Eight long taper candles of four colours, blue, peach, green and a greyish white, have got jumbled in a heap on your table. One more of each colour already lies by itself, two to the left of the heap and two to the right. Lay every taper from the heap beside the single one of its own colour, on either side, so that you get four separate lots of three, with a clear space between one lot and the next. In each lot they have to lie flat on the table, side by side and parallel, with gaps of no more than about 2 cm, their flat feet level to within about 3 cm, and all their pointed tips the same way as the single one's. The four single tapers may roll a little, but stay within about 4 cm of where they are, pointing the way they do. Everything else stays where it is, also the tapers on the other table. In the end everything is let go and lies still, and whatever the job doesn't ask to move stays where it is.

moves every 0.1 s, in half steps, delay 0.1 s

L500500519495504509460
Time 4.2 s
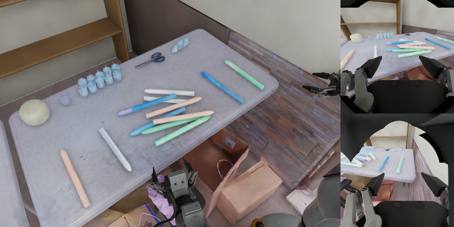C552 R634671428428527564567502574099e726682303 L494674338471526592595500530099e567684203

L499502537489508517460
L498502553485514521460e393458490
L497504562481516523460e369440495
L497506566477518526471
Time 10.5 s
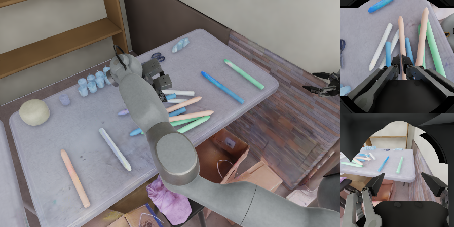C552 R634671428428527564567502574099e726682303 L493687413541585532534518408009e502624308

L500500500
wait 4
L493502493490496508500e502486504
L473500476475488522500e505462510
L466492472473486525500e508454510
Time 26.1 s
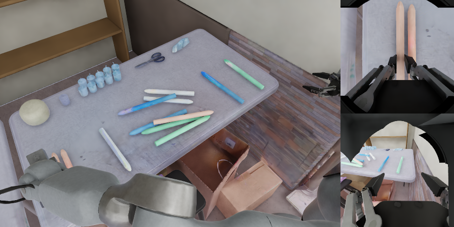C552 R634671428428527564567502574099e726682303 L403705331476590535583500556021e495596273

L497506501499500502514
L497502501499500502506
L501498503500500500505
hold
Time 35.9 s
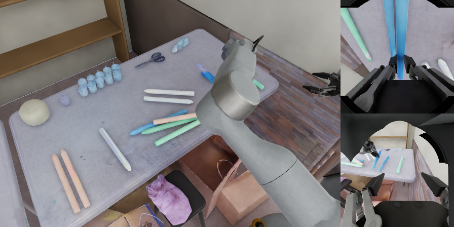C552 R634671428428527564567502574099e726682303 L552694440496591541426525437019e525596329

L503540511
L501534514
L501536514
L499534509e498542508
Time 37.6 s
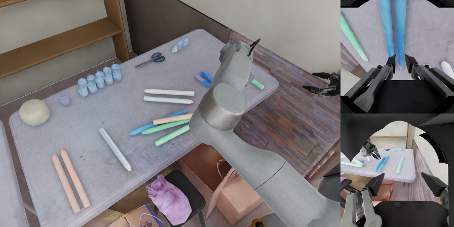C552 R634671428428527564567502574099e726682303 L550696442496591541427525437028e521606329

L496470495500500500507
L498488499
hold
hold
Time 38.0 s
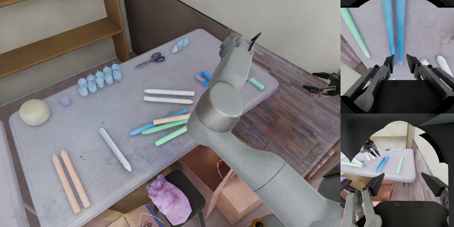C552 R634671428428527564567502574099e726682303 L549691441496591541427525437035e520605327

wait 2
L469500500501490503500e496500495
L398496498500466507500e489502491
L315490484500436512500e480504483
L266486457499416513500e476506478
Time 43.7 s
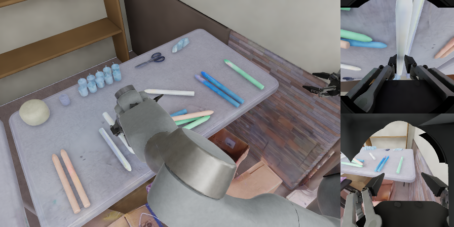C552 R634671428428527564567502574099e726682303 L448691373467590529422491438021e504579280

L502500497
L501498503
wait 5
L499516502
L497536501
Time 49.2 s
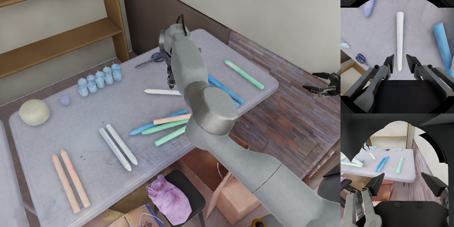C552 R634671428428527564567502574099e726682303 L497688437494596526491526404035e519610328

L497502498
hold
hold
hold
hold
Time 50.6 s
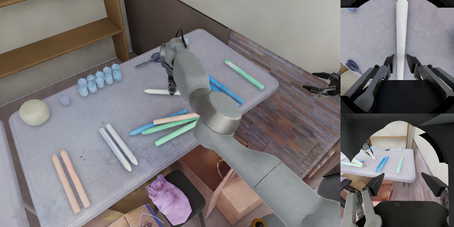C552 R634671428428527564567502574099e726682303 L498705441495596526492526404035e525620334

L497510501499500502489
L500504500500500500468
L499500502500500500473
L498500499500500500477
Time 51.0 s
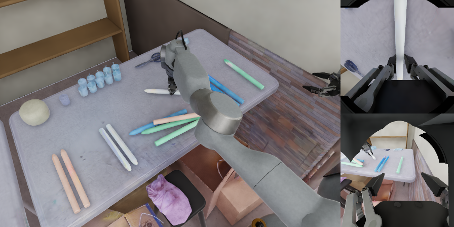C552 R634671428428527564567502574099e726682303 L497706441494596526492526404023e525621334

L500500500500500500477
L498500499500500500477
L498490499
L499480497
L499458497
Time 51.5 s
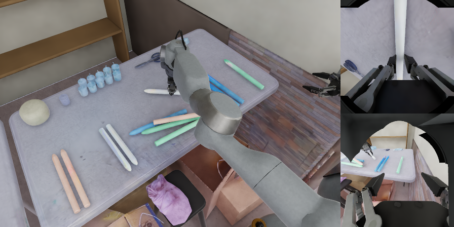C552 R634671428428527564567502574099e726682303 L497706441494596526492525404023e525620334

L500442496
L501426494
L502420492e481466481
L502450497e488482488
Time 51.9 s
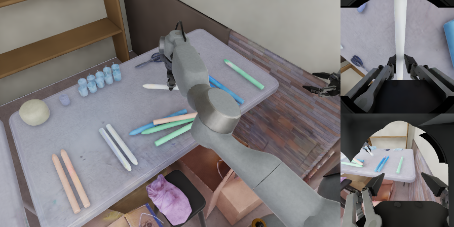C552 R634671428428527564567502574099e726682303 L496694439494596526492525404023e522615332

L505482503
hold
hold
hold
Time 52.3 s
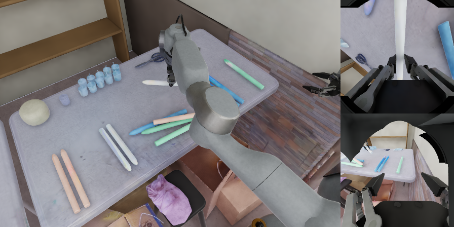C552 R634671428428527564567502574099e726682303 L497690439494596526492526404023e521613330

hold
Le498498499
L502494504504498498490e498494496
L503488507505496496490e494490494
L505482508507494493490e494484491
L507478511510492492490e491478488
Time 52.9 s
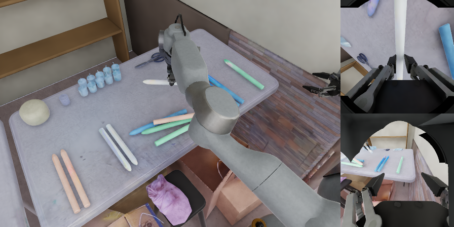C552 R634671428428527564567502574099e726682303 L498689440497596529494528404023e521611330

L502474508511488490490e487472483
L505472508512486488490e488470481
L500470507513484487490e488466478
L495468504512480484490e487464475
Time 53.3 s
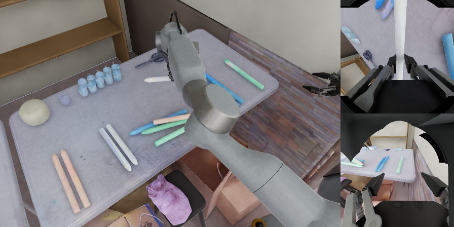C552 R634671428428527564567502574099e726682303 L499683442502593537506536407023e518606326

L488466500513476482490e486462473
L479466496513472482490e486458470
L471468489512468481490e488456467
L463470484512466481490e487456464
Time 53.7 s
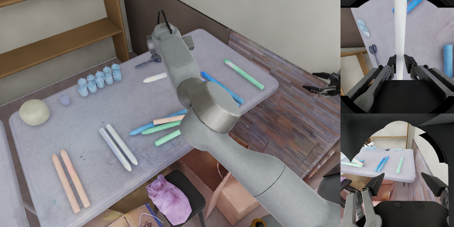C552 R634671428428527564567502574099e726682303 L497677443507589546525543413023e516599322

L450472474510462480490e486456461
L439476465510456480490e489456458
L429480456508452479490e490456456
L421486444505452480490e490458456
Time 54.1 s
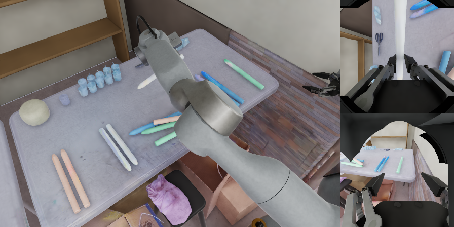C552 R634671428428527564567502574099e726682303 L486670438505583556559543432023e513590313

L411492435505448480490e492460455
L406496423504444479490e492460453
L404504408501444479490e493462451
L407508400501444479490e495464450
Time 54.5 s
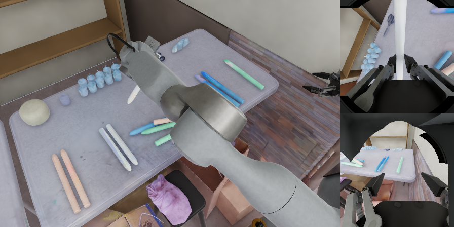C552 R634671428428527564567502574099e726682303 L468668425495580560587533463023e511582304

L408512389499442478490e495468450
L415518382498444477490e497470451
L425522378498446477490e498474454
L434526375496446479490e500476455
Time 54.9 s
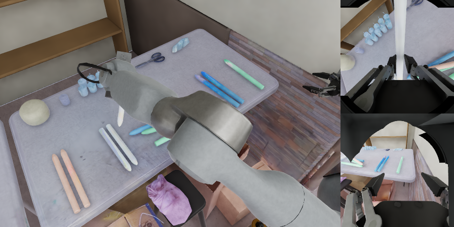C552 R634671428428527564567502574099e726682303 L449670404484581556598518502023e511575294

L446528375495450478490e500478455
L461530380495454478490e499482460
L469528387495458481490e500484462
L481528397495462481490e502486466
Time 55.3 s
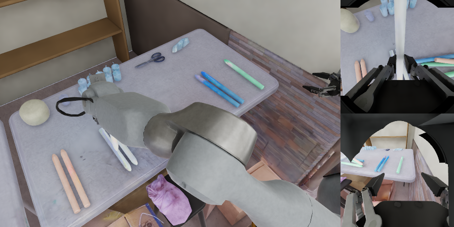C552 R634671428428527564567502574099e726682303 L438675379478585547593503537023e510571286

L488526408497466482490e502488471
L493522423498472485490e501492475
L498518438496480488490e501494479
L501512456496486491490e499496486
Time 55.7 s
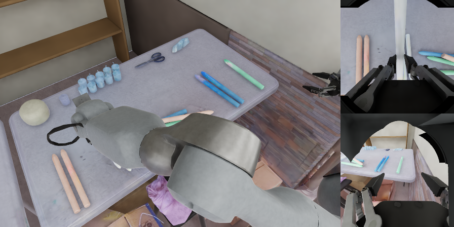C552 R634671428428527564567502574099e726682303 L435680362479589540582494557023e510569280

L501508475499492494490e501496491
L502504489e500498496
L502502497
hold
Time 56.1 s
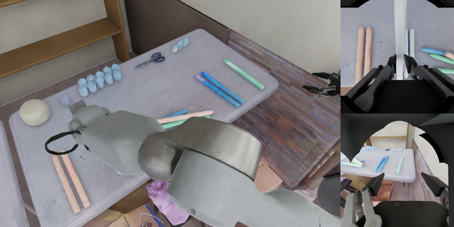C552 R634671428428527564567502574099e726682303 L435681357480590538579492561023e510569279

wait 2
L502518501
L502538501
L503554502e475532491
L503552502e472534488
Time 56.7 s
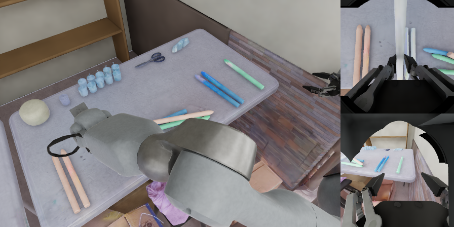C552 R634671428428527564567502574099e726682303 L435686357479590538579492561023e509571280

L501542510
L494534517
L486542522
L487554525
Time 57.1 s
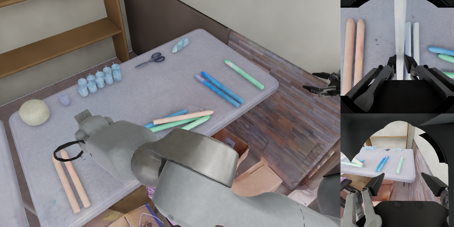C552 R634671428428527564567502574099e726682303 L435695359480590538579492561023e505577280

L491552518
L494542513
L495528509e488524504
L499520506e491518499
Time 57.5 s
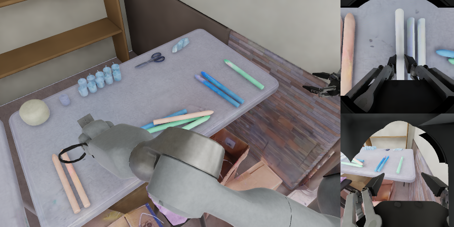C552 R634671428428527564567502574099e726682303 L433703362480590538579492561023e503583285

L498510503500498500514
L499506502500500500505
hold
hold
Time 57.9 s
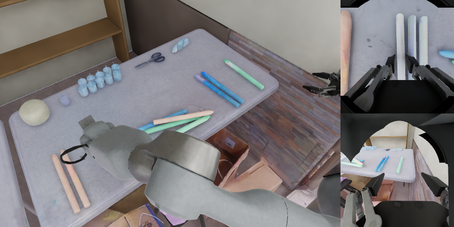C552 R634671428428527564567502574099e726682303 L433706363480590538579492561029e502585285

hold
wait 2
L498484499
L498468499
L495448497
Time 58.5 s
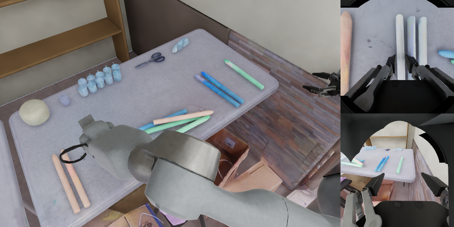C552 R634671428428527564567502574099e726682303 L433704363480590539579492561027e502584285

L497444493
L496444495500500500509
L498450496500500500509
L499472497500500500506
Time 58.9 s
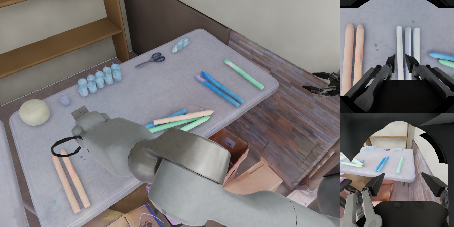C552 R634671428428527564567502574099e726682303 L432693363480590539579491561032e504580282

L501490498
L502502497
L502502497
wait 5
L501496510502502501500e501500503
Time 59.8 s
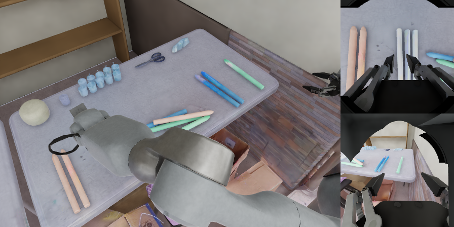C552 R634671428428527564567502574099e726682303 L432691362480590539579491561035e504578281

L503486537506510506500e503500511
L508470575512524512500e507498523
L521456611518538516500e508500536
L541446636521550520500e513502543
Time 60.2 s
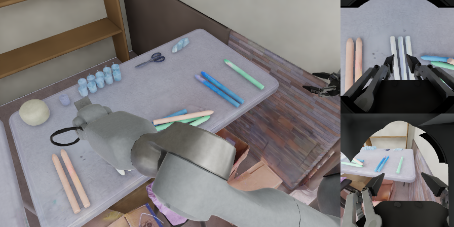C552 R634671428428527564567502574099e726682303 L433687373480586546586493550035e505578284

L568444648521562520500e515504552
L604446651519572519500e518506558
L632456636513580517500e520508559
L659470612509588515500e522512563
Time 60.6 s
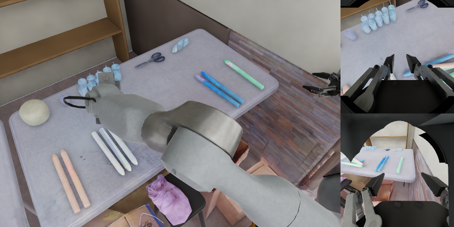C552 R634671428428527564567502574099e726682303 L451676402496577563600502504035e509578295

L672486583503594514500e524514564
L672506541494594513500e527516563
L662518508490592513500e527516559
L636528478484586514500e527516552
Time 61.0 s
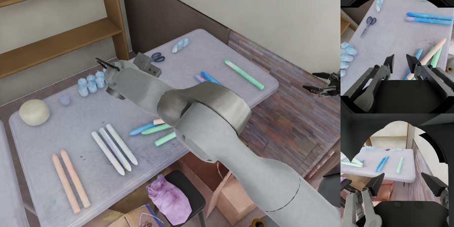C552 R634671428428527564567502574099e726682303 L483675415527578556584509447035e513580306

L608532458482578515500e524516548
L579528452483568513500e524516541
L552524454484556511500e519516533
L530518462486542508500e515514526
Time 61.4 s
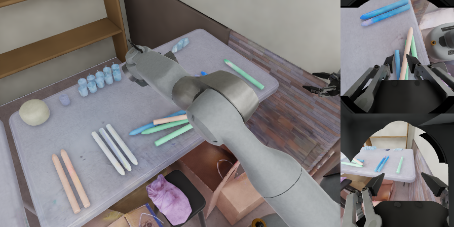C552 R634671428428527564567502574099e726682303 L508682405543588520535505406035e519583316

L516510482492524505500e508510517
L503504495498508503500e503504507
hold
hold
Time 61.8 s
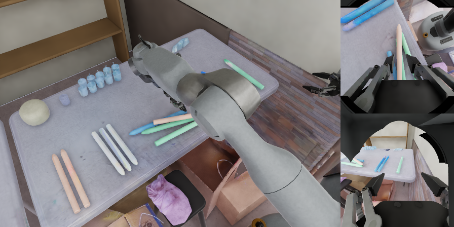C552 R634671428428527564567502574099e726682303 L511684400542590509521500402035e521585319

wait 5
L501524503
L501550503
L501564498
L499560497e482538503
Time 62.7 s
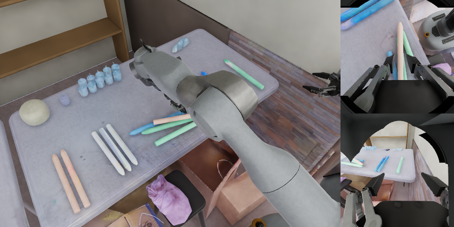C552 R634671428428527564567502574099e726682303 L511690401542590510521501402035e520588320

L499550497e479534499
L502538501
L499526502
L499520502
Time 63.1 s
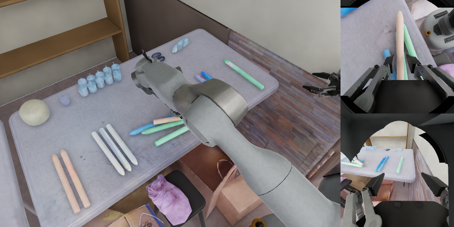C552 R634671428428527564567502574099e726682303 L511699401542590509521500402035e517593320

L499512502
L500508500e488512493
L498504499500500500465e488510493
L502500501501500498465
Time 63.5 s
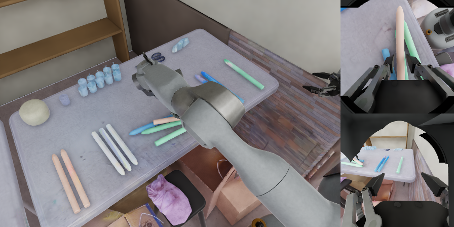C552 R634671428428527564567502574099e726682303 L511701401542590509520500402030e516595320

L500500500501500498476
L500500500500500500479
L500500500500500500479
L500500500500500500479
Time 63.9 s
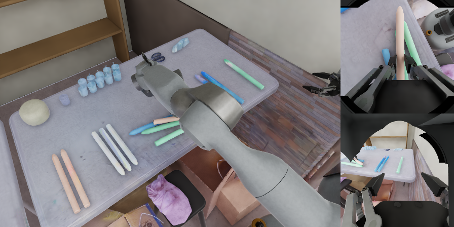C552 R634671428428527564567502574099e726682303 L511701401542590510520501402021e516595320

L500490500
L500480500
L499460502
L499444502
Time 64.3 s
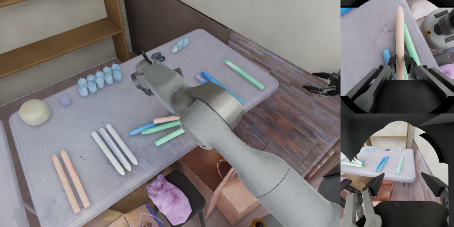C552 R634671428428527564567502574099e726682303 L511699401542590509520500402021e516594319

L499428502
L499422502e496472479
L499450502e495486485
L501482503
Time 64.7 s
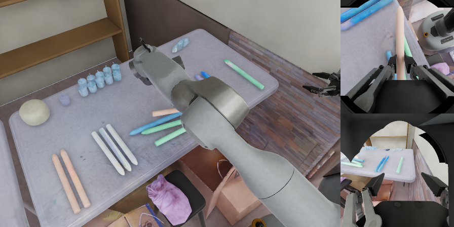C552 R634671428428527564567502574099e726682303 L511686401542590509520501402021e516589316

hold
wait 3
L492498505501494498490e498500496
L473492514505478496490e491496488
L439484523510454495490e485490472
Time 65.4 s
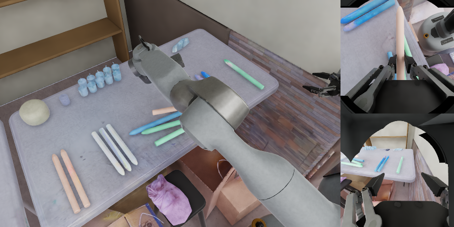C552 R634671428428527564567502574099e726682303 L511685401543590510521501402021e516588316

L398478524513434494490e476482455
L360476517516418493490e473480445
L322480496515406495490e472480436
L288486459510398495490e470480427
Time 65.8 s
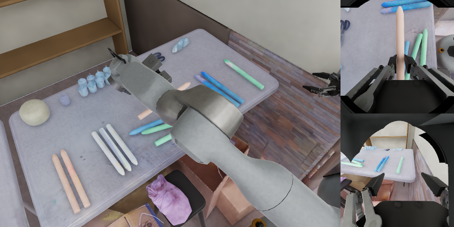C552 R634671428428527564567502574099e726682303 L492680408536585538562508422021e512585308

L272498413504394493490e471484426
L272514366497394493490e475486423
L294528328493398493490e477490423
L332540307487406490490e481492427
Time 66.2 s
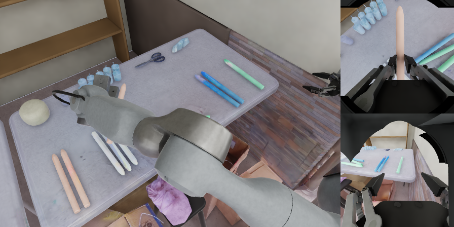C552 R634671428428527564567502574099e726682303 L440680387496583556600506498021e505582291

L376550301484420488490e485498437
L417548322484436488490e488500448
L452538360487452490490e492500460
L478524418493474493490e496500476
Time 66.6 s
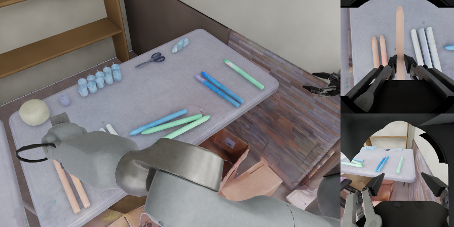C552 R634671428428527564567502574099e726682303 L417688353477588541589501546021e502581279

L495508471498492496490e498500492
L500500496
hold
hold
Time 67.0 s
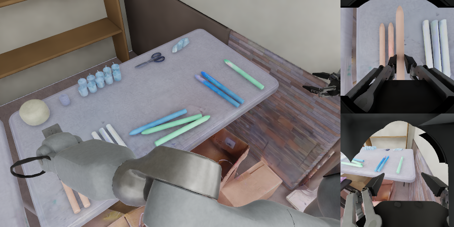C552 R634671428428527564567502574099e726682303 L414691342476590535583500556021e501582276

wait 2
L497518501
L496538502
L498554499
L497556501e483536494
L499544502e483532489
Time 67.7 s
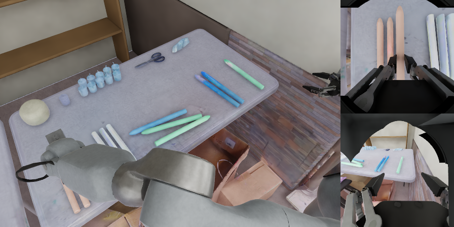C552 R634671428428527564567502574099e726682303 L414699342476590535583500556021e500585277

L501534503
L499518506
L499514502
L497506501500498500514
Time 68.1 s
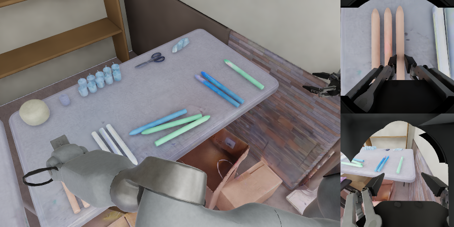C552 R634671428428527564567502574099e726682303 L414705342476590535583500556021e498590276

L497502501500498500506
L499500502500500500505
hold
hold
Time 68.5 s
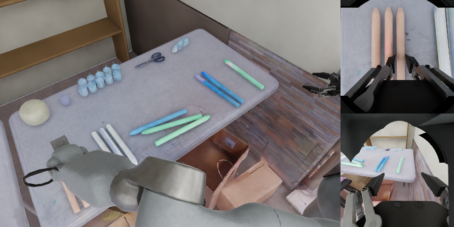C552 R634671428428527564567502574099e726682303 L414706342476590535582500557028e498590277

hold
L499484502
L500468500
L497448501
L500444500
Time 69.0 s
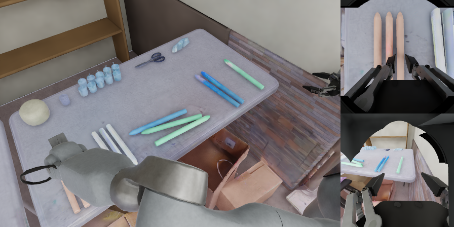C552 R634671428428527564567502574099e726682303 L414703343476590535582500557028e498589276

L502444501500500500508
L502448501500500500508e510476480
L501472498500500500506e505488484
L502492501
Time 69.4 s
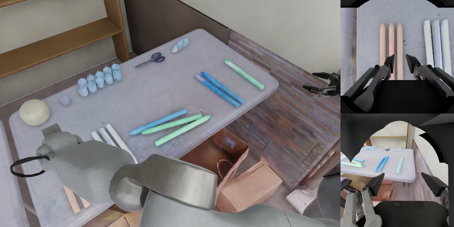C552 R634671428428527564567502574099e726682303 L414691343476590535583500556034e500584274

L502502497
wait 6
L503498507499502502500e501498503
L510494522498510503500e502498508
L522488549497522505500e504498521
